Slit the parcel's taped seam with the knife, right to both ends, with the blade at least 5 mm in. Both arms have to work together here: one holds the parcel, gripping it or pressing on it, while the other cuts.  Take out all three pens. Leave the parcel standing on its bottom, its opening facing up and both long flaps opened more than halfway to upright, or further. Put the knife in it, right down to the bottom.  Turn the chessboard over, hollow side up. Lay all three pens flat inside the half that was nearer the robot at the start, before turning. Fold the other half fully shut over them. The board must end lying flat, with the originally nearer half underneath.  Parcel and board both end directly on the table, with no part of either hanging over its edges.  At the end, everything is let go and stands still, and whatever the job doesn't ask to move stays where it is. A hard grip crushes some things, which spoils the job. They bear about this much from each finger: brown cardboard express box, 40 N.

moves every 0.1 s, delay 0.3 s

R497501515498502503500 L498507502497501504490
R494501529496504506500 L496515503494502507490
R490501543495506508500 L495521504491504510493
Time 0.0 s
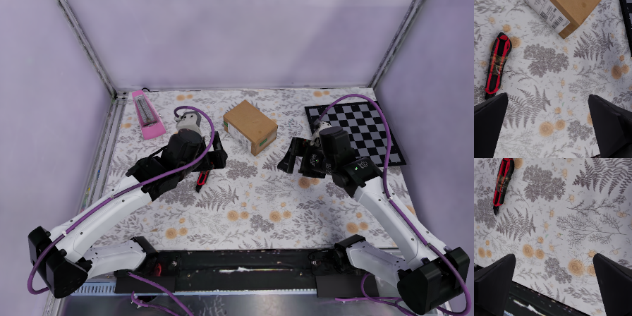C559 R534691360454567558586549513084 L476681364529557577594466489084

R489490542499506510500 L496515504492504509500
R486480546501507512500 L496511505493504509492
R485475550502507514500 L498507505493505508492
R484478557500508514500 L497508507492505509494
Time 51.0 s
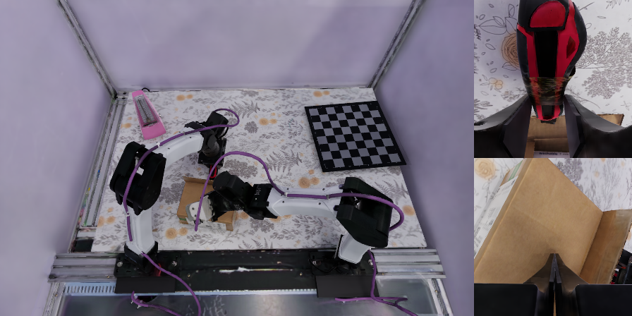C559 R469713341423562516470443576000 L473730382506595530599498488032

R509513497497500494500 L489503485478477503490
R509513497497500494500 L494503481477477501490
R509513496497500494500 L497502480477477500490
R509513497497500494500 L501502482479478499490
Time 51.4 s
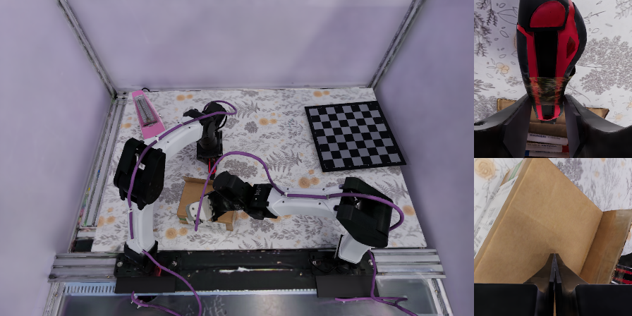C559 R469713341423562516470443576000 L471725384502598520600497507032

R509513497497500494500 L502502485481479498490
R509513497497500494500 L501504481485484499490
R509513496497500494500 L499505477489488499490
R509513497497500494500 L498506468492492500490
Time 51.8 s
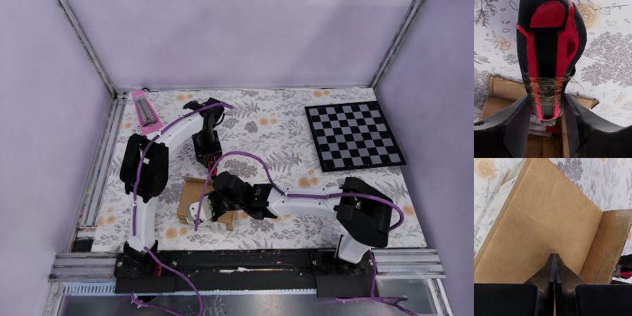C559 R469713341423562516470443576000 L471724381501600504596498527032

R509513497497500494500 L497505461494495501490
R509513496497500494500 L506497464497497500490
R509513497497500494500 L518491471501500499490
R509513496497500494500 L519492483
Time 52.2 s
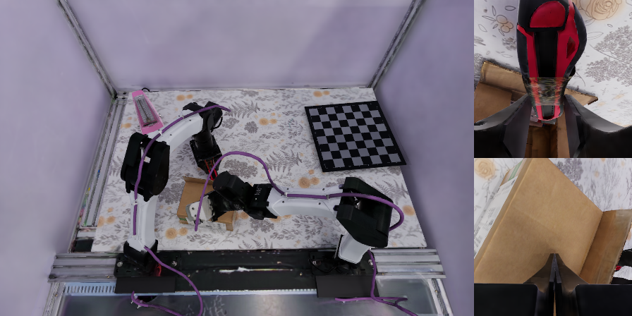C559 R469713341423562516470443576000 L470727374501600493593501537032

R509513497497500494500 L512497488
R509513497497500494500 L505499503498498500490
R509513496497500494500 L503498514497498501490
R509512496497500494500 L511498523497498501490
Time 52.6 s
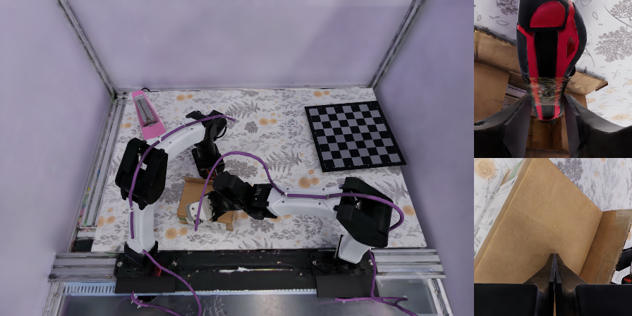C559 R469713341423562516470443576000 L474726367501600493593501536032

R509512497497500494500 L517501527496498502490
R509513496497500494500 L523505521495498502490
R509513496497500494500 L526506517495497502490
R509513496497500494500 L531505507496497501490
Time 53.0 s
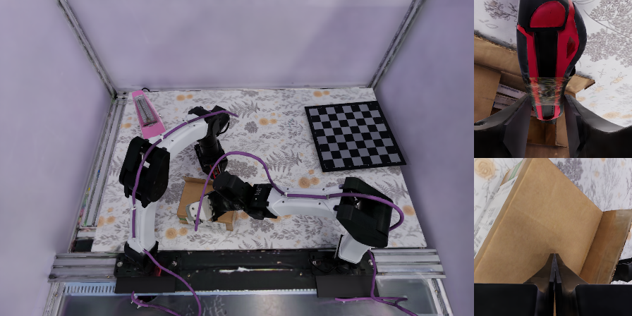C559 R469713341423562516470443576000 L477724372502600495593500537032

R509513496497500494500 L536505497496498501490
R509513496497500494500 L534505483496499501490
R509513496497500494500 L530505476496500502490
R509513496497500494500 L519506478495500502490
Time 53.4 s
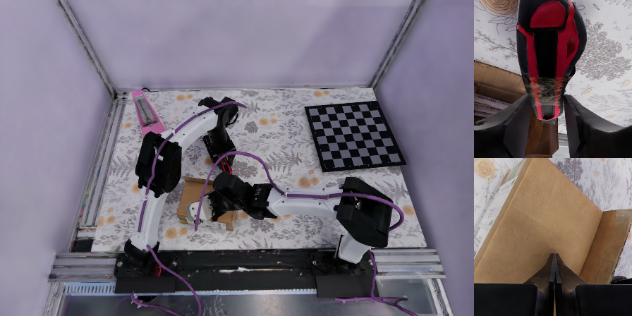C559 R469713341423562516470443576000 L484724380503600496592499539032

R509513496497500494500 L509506485496499502490
R509513497497500494500 L501506491496498502490
R509513496497500494500 L494507500496501503490
R509513496497500494500 L491507506497503503490
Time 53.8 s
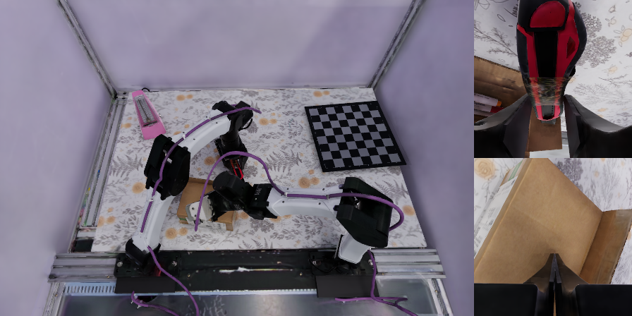C559 R469713341423562516470443576000 L494724376504600496593498537032

R509513496497500494500 L489507510497505503490
R509513496497500494500 L489507512497506503490
R509513496497500494500 L488508510497506503490
R509513496497500494500 L489508507497506503490
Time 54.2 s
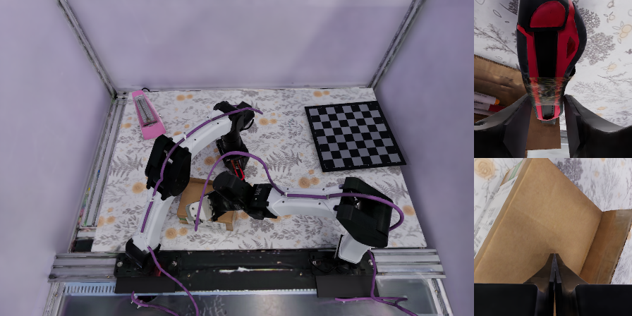C559 R469713341423562516470443576000 L494724376504600496593498536032

R509513496497500494500 L489508505497506503490
R509513496497500494500 L490507506497506503490
R509513496497500494500 L490508507497506503490
R509513496497500494500 L491508504497505504490
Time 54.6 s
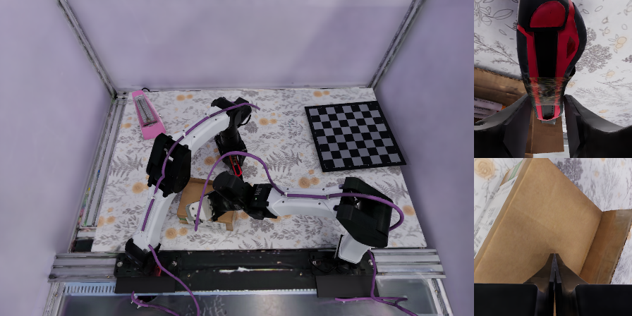C559 R469713341423562516470443576000 L492724380504600496594498533032

R509513496497500494500 L492509501497504504490
R509513496497500494500 L494508498497503504490
R509513496497500494500 L495508498497502503490
R509513496497500494500 L496507499497501503490
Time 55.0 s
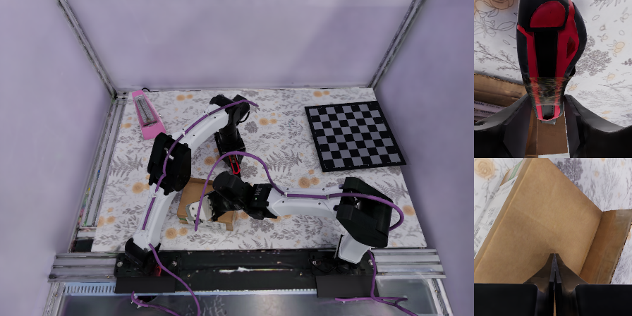C559 R469713341423562516470443576000 L491724382504600496596497529032

R509513496497500494500 L496508499497501503490
R509513496497500494500 L496507499497501503490
R509513496497500494500 L496505499498501502490
R509512496497500494500 L497501499
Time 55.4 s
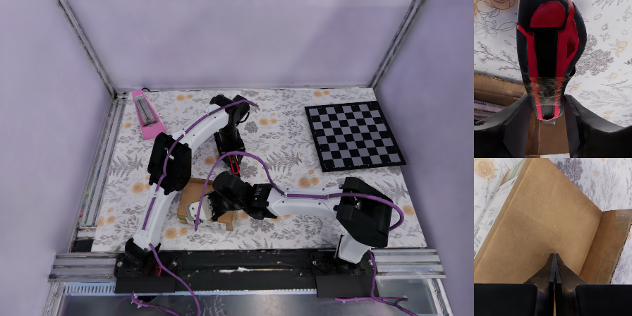C559 R469713341423562516470443576000 L491724382503600495596498528032

R509513496497500494500 L498498501
R509513496497500494500 L499498502
R509512496497500494500 L499498502
R509513496497500494500
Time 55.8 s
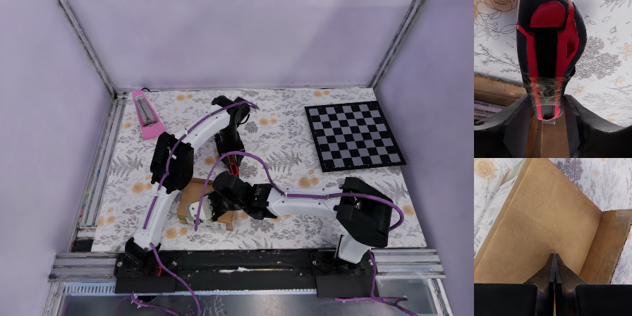C559 R469713341423562516470443576000 L490726381501600492596501527032

R509513496497500494500
R509512496497500495500
R509512496497500494500 L494498504502508500490
R509513496497500494500 L488496508504515500490
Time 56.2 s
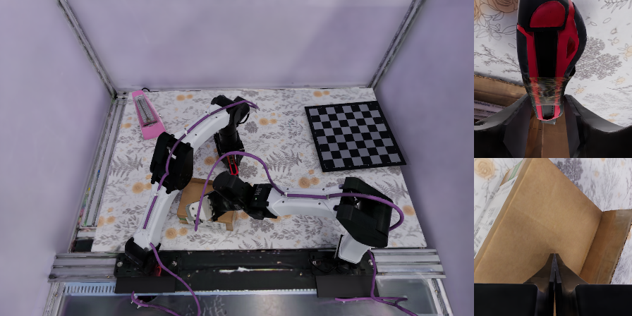C559 R469713341423562516470443576000 L490726381501600493596501527032

R509513496497500494500 L485496509505522500490
R509513496497500494500 L484495509506526500490
R509512496497500494500 L487495506505529500490
R509513496497500494500 L489494502504530500490
R509512496497500494500 L491494498502530500490
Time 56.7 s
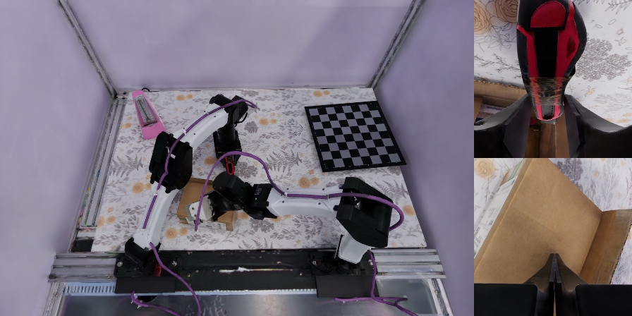C559 R469713341423562516470443576000 L486726383499600494599501515032

R509513496497500494500 L492494495501531500490
R509513496497500494500 L493495493499531500490
R509513496497500494500 L493495491498531501490
R509513496497500494500 L494496489498531501490
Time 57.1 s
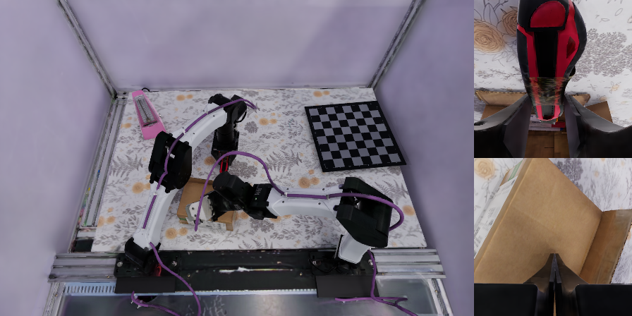C559 R469713341423562516470443576000 L483726383498600496599502488032

R509513496497500494500 L495496486497532501490
R509513496497500494500 L498497477499525500490
R509513496497500494500 L499496470501517499490
R509512496497500494500 L497493462502510498490
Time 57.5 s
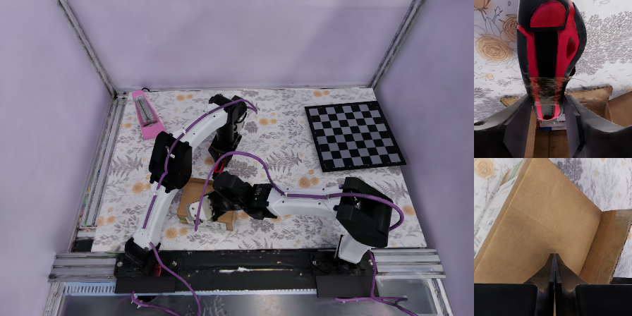C559 R469713341423562516470443576000 L480727383496600495593502462032

R509513496497500494500 L499488464505506496490
R509513496497500494500 L490487471505504496490
R509513496497500494500 L481490476503502497490
R509513496497500494500 L484494487502501498490
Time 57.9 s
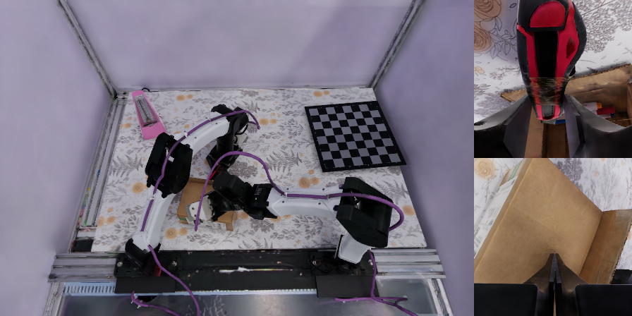C559 R469713341423562516470443576000 L477728371492599491584502447032

R509513496497500494500 L492496494502501498490
R509512496497500494500 L497497511502501498490
R509512496497500494500 L497496521501502499490
R509513496497500494500 L492496531
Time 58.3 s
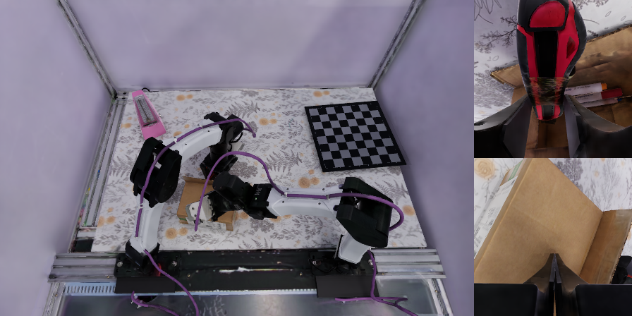C559 R469713341423562516470443576000 L473726365493599492583501445032

R509513496497500494500 L487499537500502500490
R509513496497500494500 L479504533499503501490
R509513496497500494500 L475505529499503502490
R510513496497500494500 L470504516499502501490
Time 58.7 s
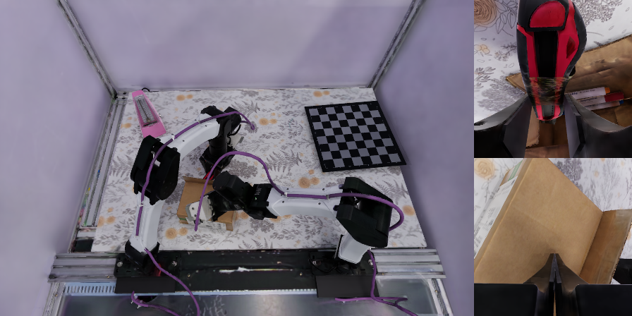C559 R469713341423562516470443576000 L472724372496600495583501445032

R510513496497500494500 L469503507499501501490
R510513496497500494500 L476503499
R509513496497500494500 L486502496
R509513496497500494500 L496498497
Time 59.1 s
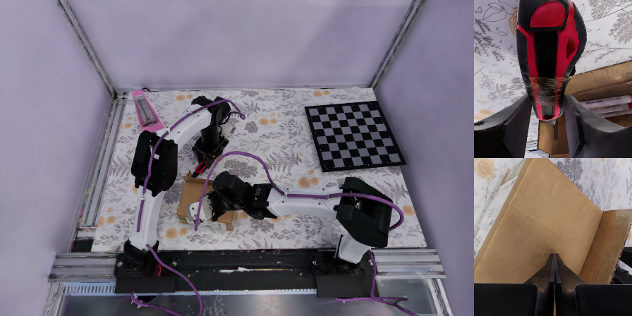C559 R469713341423562516470443576000 L464725381495600495584501445032

R510513496497500494500 L503494505502498499490
R510513496497500494500 L506494510502495499490
R509513496497500494500 L507493514502493499490
R509513496497500494500 L507495514501492499490
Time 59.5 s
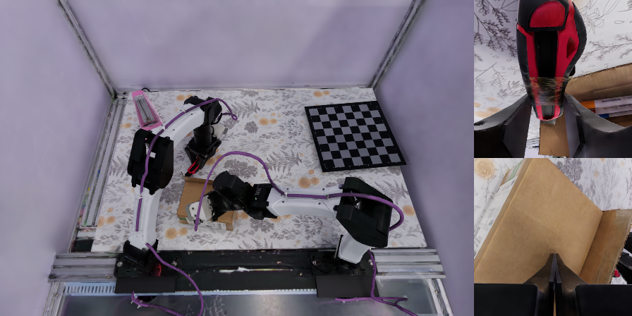C559 R469713341423562516470443576000 L459727381494600492584501446032

R509513496497500494500 L505503509498492500490
R509513496497500494500 L502507504495492501490
R510513496497500494500 L502507504495492501490
R509513496497500494500 L503505505496492500490
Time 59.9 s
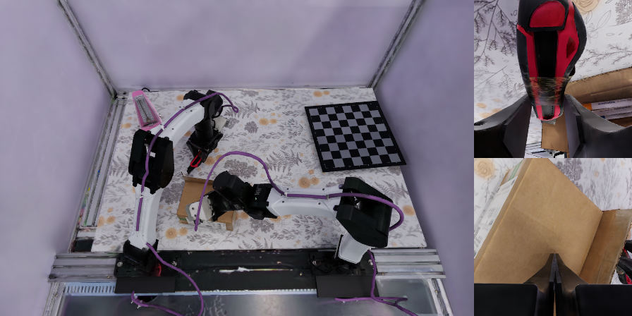C559 R469713341423562516470443576000 L461723387496600498585502448032

R509513496497500494500 L503504504497492500490
R510513496497500494500 L502504501497493500490
R510513496497500494500 L502505499497494500490
R509513496497500494500 L501506498496496500490
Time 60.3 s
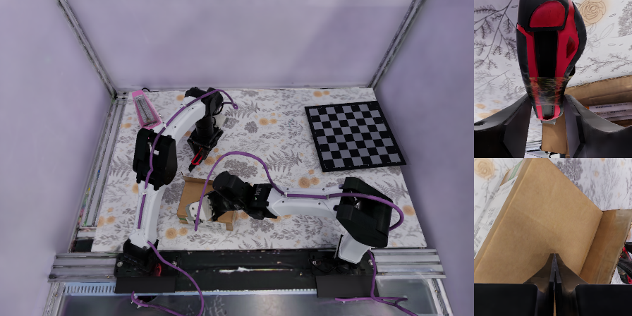C559 R469713341423562516470443576000 L461723389495600497588502452032

R509513496497500494500 L502506498497496500490
R510513496497500494500 L502506498497497500490
R510513496497500494500 L501506498497497500490
R509512496497500494500 L501506498497497500490
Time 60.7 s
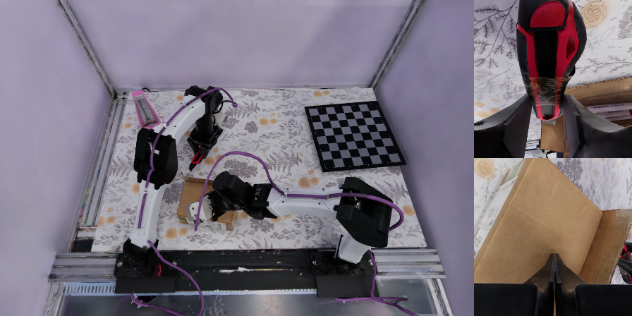C559 R469713341423562516470443576000 L461723390495600496589502454032

R509513496497500494500 L501504499
R509513496497500494500 L502501499
R509513496497500494500 L502499499
R509513496497500494500 L502498500
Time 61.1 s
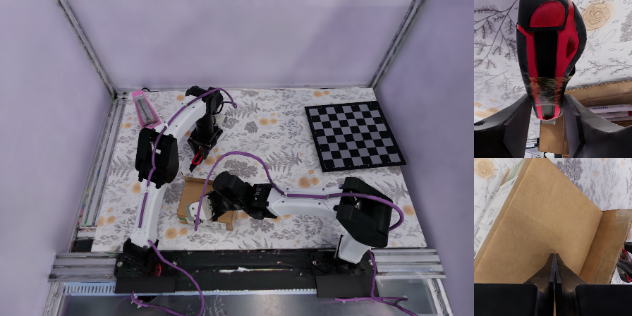C559 R469713341423562516470443576000 L461724390494600494590502456032

R510513496497500494500
R509512496497500494500
R509513496497500494500
R509513496497500494500
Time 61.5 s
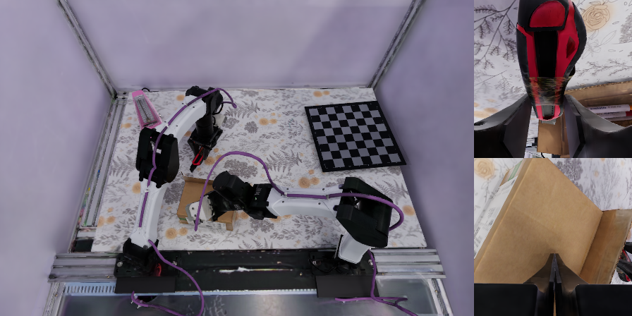C559 R469713341423562516470443576000 L461724389495600493590502457032

R509513496497500494500
R518506493496501491514 L499485501502500498490
R527499490496503487506 L499470502504499496490
R535492487495504484505 L498456503505499495490
R535495486494504484500 L498460502505499495490
R541492492497506486507 L495453499509498493490
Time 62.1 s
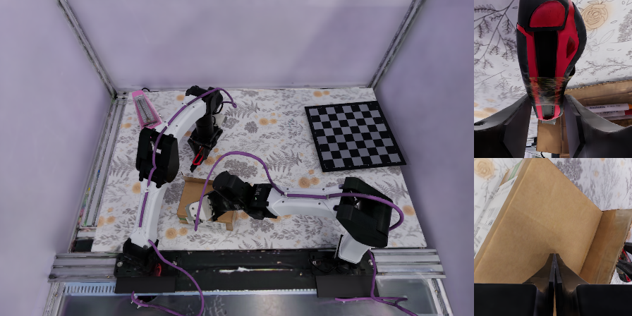C559 R469713341424562517470443577004 L462724389496600493590501457032

R545489498499508487508 L491450495512498491490
R550487500501509488507 L489444494515497490490
R553487502501510488508 L488440495518497488490
R552486503502510489508 L488443497519497488490
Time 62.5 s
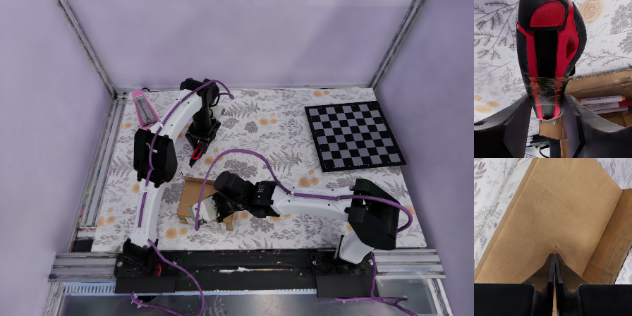C559 R478713338434573516466451580004 L461716391500600496591499459032

R551484506503510490506 L489449496517498487490
R537485507503508494500 L494466499513499491490
R528479510505507498507 L491469497512500492490
R515466514508506505507 L487469494512500493490
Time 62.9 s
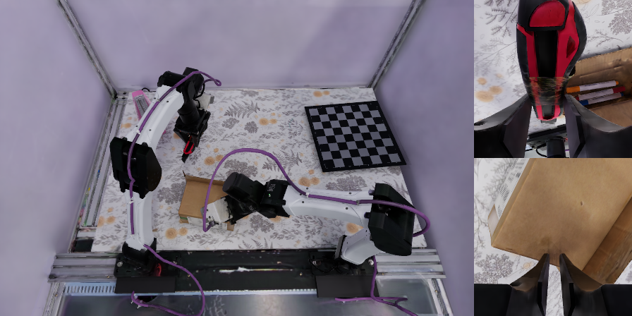C559 R493713337448583518464459584013 L456699388509599510593495464032

R512458517510506509505 L481464490513500493490
R505458517510505512500 L484465494513500494490
R497463516504516516500 L483462494514501494490
R489469514497527520500 L482465492513501494490
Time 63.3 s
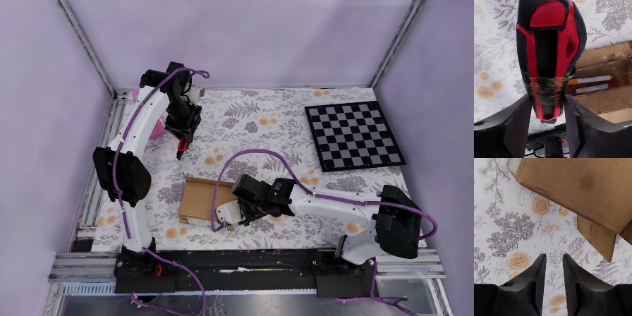C559 R506716336464591519463468587020 L452690386515597518594492467032

R485472514492537523500 L478465489513501494490
R481470514495530522500 L482472490511501496490
R478469515493533524500 L481471488512502497490
R474466515492536526500 L480471487513503497490
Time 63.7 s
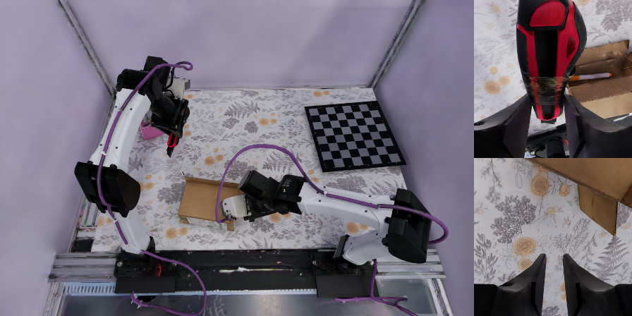C559 R512714337466592521478470593020 L446680383519594529595490469032

R473464516490542529500 L476470486514503496490
R471464516495531526500 L480476490512502497490
R470464514494532527506 L479475491514502498490
R470464515493534527506 L478477491515503499490
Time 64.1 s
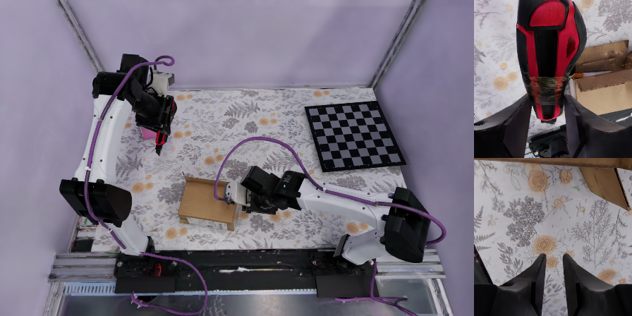C559 R514715337469593521513482597020 L438671380521590538595490470032

R470464516490540529505 L472475491517503499490
R471464517494531526500 L477478495515502499490
R470464516494532526500 L477483495517502500490
R470464516493534527500 L475491494517501501490
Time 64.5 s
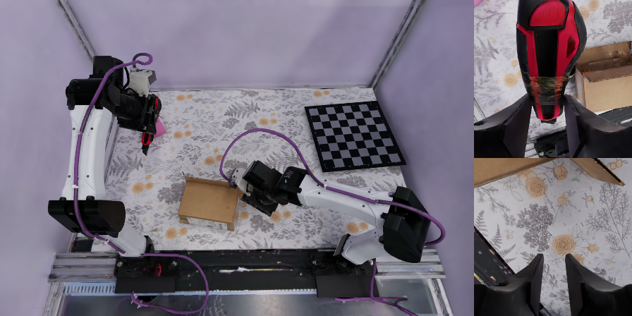C559 R514715336468593521548497588025 L430665375522586547596491472032

R471464516491540528500 L467496492518499501490
R472465517495532525500 L472492498517499502490
R473465517495532525500 L481502502517501503490
R474466516495533526500 L488516506515503503490
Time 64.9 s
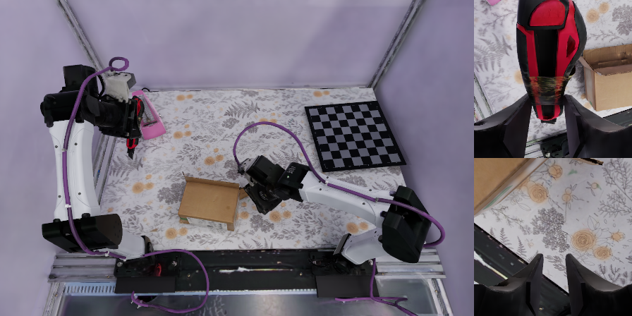C559 R513715336468593520575512565026 L421662370520581555597492476032

R476466517493538527500 L486532504513502503490
R478467516496532525500 L485522507513501504490
R477466517493540527505 L490505513514503504490
R476465518489550530505 L495492517514505504490
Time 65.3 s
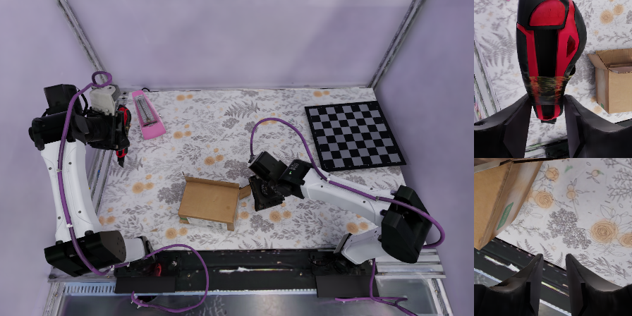C559 R512714336467593519591526533026 L414667365517577561598494480032

R476465518484560533506 L498490517512505503490
R476465519481566535500 L499493513510504503490
R475463520481569535500 L500494511508503503490
R475462522480571536500 L500495510508503503490
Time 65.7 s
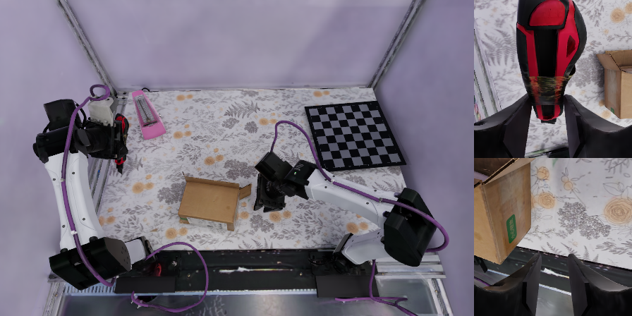C559 R512715335467593518593535488030 L411672364515575564598496481032

R475463530487553523500 L500495509507503502490
R476465538492534511500 L500495507506502502490
R476467543495517500500 L500496506504501501490
R477468545497508495500 L500498503
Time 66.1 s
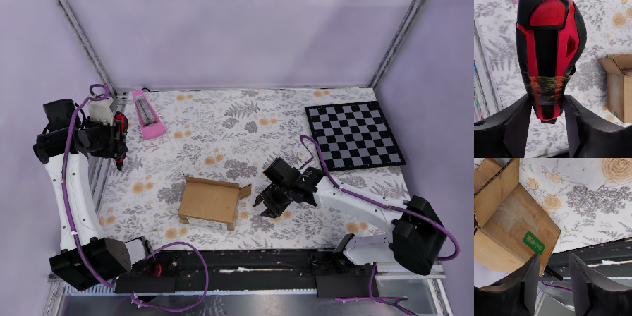C559 R511715336466593517558535426032 L410672365515573567598498480032

R483472542497503492500
R489475538497501489500
R493478535497499487500
R496480532497498487500
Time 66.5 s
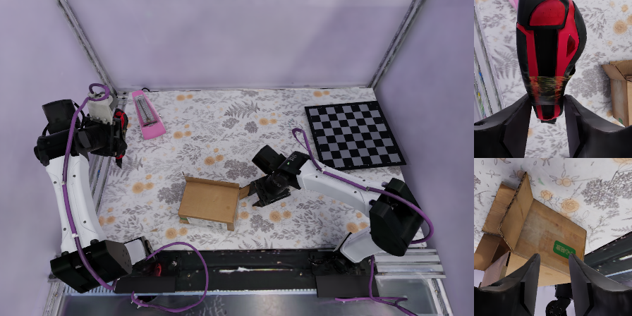C559 R507714344478597509542518411032 L410670367515570570598500479032

R499480525500497491500
R497481518503497496500
R494481513506496500500
R488480513509496503500
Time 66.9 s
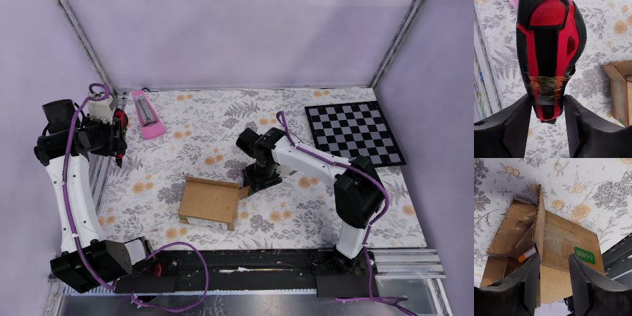C559 R504715352495600497541499409032 L410670367515570570598500478032

R484481515510496505500
R482482517510497506500
R479482517511497507500
R479482517511497507500
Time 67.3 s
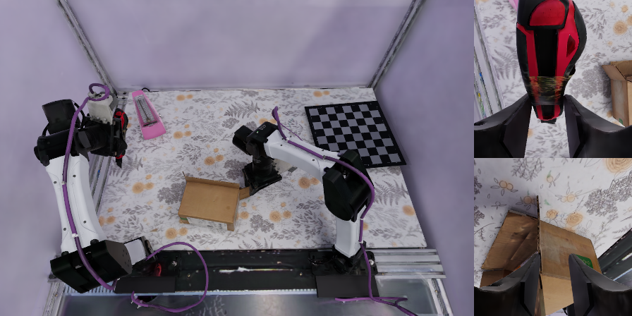C559 R505716352503600491540491409032 L410670367515570570598500478032

R481480517511497508500
R482478518512498508500
R483477519512498508500
R483477519512498508500
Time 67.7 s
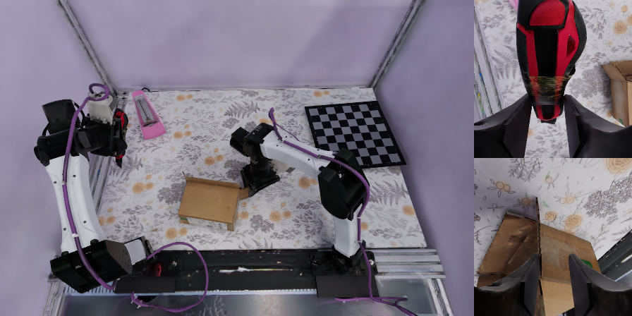C559 R504718351505599490541489410032 L410670367515570570598500478032

R483477519512498509500
R484477518511498508500
R485479516510498508500
R488482513509498507500
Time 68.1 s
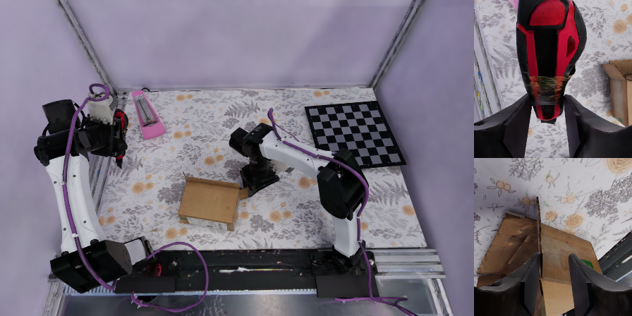C559 R504718352505599491541489410032 L410671367516570570598500478032

R493488508506498505500
R497491504504499503500
R498493502502499502500
R499497500
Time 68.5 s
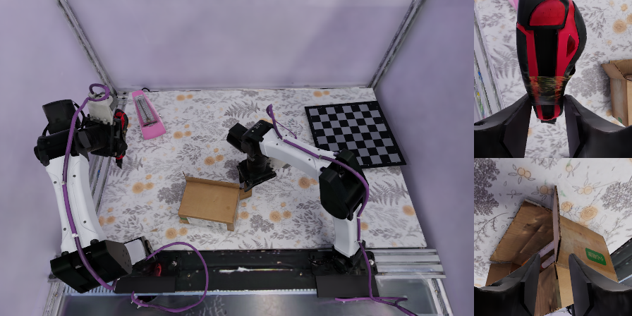C559 R501715355501600497542497409032 L410671367516570570598500478032

hold
hold
hold
R501509500500500501500
